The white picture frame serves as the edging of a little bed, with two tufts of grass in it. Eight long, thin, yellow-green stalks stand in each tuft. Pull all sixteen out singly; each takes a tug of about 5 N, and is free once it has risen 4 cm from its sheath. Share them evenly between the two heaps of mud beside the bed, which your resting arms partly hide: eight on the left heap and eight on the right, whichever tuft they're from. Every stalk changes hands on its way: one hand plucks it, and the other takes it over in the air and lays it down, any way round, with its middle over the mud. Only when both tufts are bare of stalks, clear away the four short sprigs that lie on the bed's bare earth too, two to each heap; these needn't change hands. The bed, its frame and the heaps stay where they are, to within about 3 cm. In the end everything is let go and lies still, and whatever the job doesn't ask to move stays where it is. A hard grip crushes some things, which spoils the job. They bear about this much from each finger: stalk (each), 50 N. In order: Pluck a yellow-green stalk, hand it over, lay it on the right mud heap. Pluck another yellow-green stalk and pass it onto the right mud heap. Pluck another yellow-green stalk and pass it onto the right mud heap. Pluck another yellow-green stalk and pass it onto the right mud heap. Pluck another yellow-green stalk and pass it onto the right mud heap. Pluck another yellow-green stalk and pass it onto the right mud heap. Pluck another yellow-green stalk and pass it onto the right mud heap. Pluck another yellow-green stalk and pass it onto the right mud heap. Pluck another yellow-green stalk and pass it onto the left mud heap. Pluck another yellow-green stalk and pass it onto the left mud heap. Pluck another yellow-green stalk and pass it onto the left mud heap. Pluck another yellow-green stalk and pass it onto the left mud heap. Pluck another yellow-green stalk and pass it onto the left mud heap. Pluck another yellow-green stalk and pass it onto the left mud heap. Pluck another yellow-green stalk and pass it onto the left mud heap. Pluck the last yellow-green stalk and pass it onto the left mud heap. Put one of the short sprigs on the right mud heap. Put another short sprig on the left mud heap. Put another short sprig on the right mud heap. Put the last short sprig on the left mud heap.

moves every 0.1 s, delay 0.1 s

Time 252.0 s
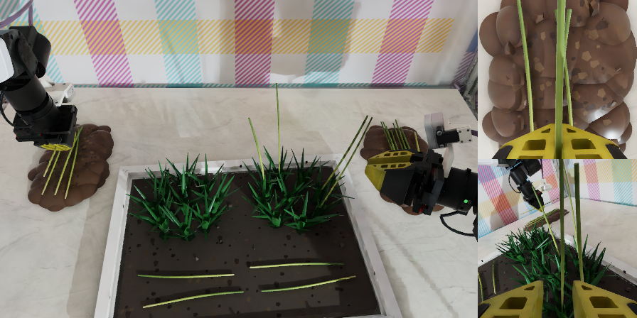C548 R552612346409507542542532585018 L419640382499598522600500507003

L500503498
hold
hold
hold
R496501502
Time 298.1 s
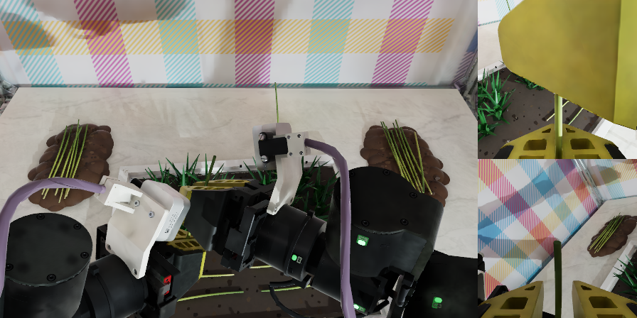C548 R491582310415507553546558567018 L495598305564539567575488435002

hold
hold
R509501499502502497518 L488501509496498502499
R519502498503503495518 L475502518492496503499
R529507514506506490509 L457509535486492506499
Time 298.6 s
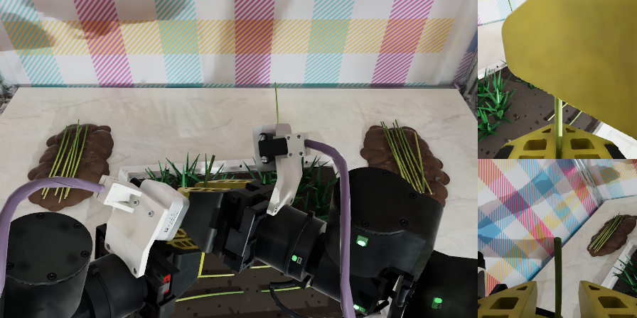C548 R491582310415507553546558567031 L494599307562540567577487437002

R536508531509508487500 L448514545482491507499
R537514545510509484500 L446521548479492508499
R533521546510506482500 L451530546476495509499
R529525544509504481500 L455534544475497509499
R525527545509503480500 L456534544475497508499
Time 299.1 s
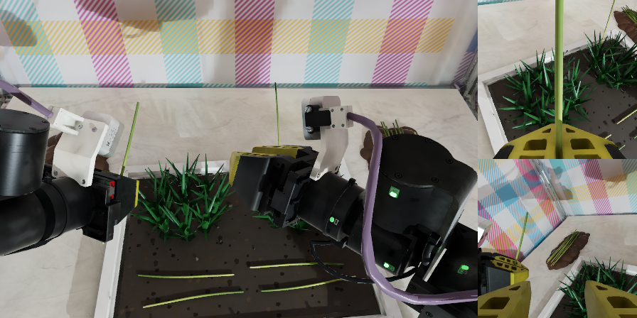C548 R506585328427511567564544562035 L468605332539560570591485462002

R524523545510502481500 L454529545476496506499
R523514547512502482500 L453525548478494506499
R522505549514501484500 L451527549477493506499
R519496551517501486500 L450529547476492506499
R512491548518501487500 L448532546475491506499
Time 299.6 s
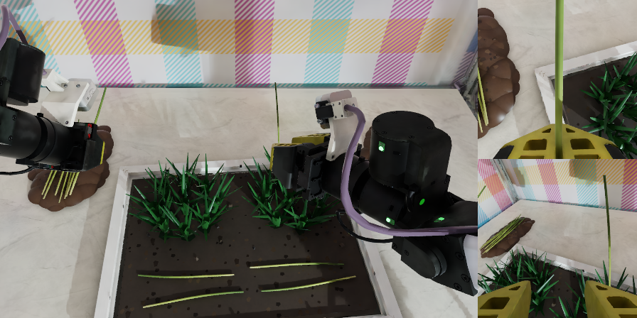C548 R520602349440526576580523555035 L446616357520581556598488481002

R505491544517501488500 L445535543474489507499
R496489534516500491500 L449545534472487508499
R493488528514500493500 L454554524471486509499
R494484519512500496500 L469555504473488507499
R495480513510500498500 L480552489476489505499
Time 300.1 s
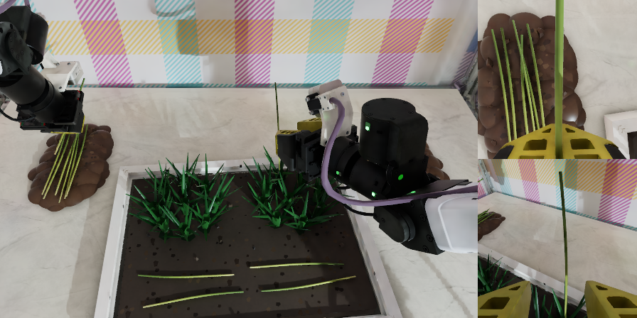C548 R522608362445526579583506556035 L427629382505593538600496498002

R497478509509500499500 L488535480481491503499
R497479509507501500500 L492518482487493501499
R497481508506501500500 L495509486491495500499
R497481508506501500500 L496508487492496499499
R498486506505500500500 L497508487493496499499
